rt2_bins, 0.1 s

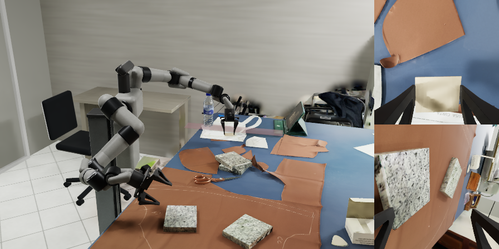R 301 -566 112, 86 6 -50, 50 3 86, 90. L 562 158 73, 1 -30 -96, -100 -3 0, 49. Base. Camera 483 -1690 793, -8 94 -34, 100 8 0

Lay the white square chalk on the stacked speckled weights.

0 128 128 128 128 128 128 0 128 129 127 129 130 132 129 128 128 128
